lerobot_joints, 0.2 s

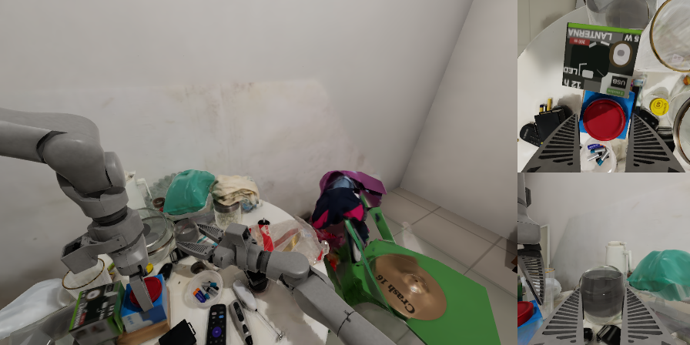R joints -40 -11 -37 -82 15 6 34, 506 243 152, 37 93 0, 93 -37 0, 69. L joints -94 62 160 -129 100 -61 15, 354 314 124, 0 0 -100, 86 52 0, 88. Base. Camera 42 23 642, 87 0 -50, 0 -100 -1
{"right_j1.pos": -40.4, "right_j2.pos": -11.1, "right_j3.pos": -37.5, "right_j4.pos": -82.4, "right_j5.pos": 14.8, "right_j6.pos": 6.4, "right_j7.pos": 33.6, "right_grip.pos": 58, "left_j1.pos": -93.7, "left_j2.pos": 62.2, "left_j3.pos": 159.5, "left_j4.pos": -128.8, "left_j5.pos": 100.2, "left_j6.pos": -60.6, "left_j7.pos": 14.9, "left_grip.pos": 73, "forward.pos": 0.0, "left.pos": 0.0, "turn_left.pos": 0.0}

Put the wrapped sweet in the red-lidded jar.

{"right_j1.pos": -40.4, "right_j2.pos": -11.1, "right_j3.pos": -37.5, "right_j4.pos": -82.4, "right_j5.pos": 14.8, "right_j6.pos": 6.4, "right_j7.pos": 33.6, "right_grip.pos": 24, "left_j1.pos": -93.9, "left_j2.pos": 62.1, "left_j3.pos": 159.4, "left_j4.pos": -128.8, "left_j5.pos": 100.0, "left_j6.pos": -60.7, "left_j7.pos": 15.1, "left_grip.pos": 74, "forward.pos": 0.0, "left.pos": 0.1, "turn_left.pos": 0.0}
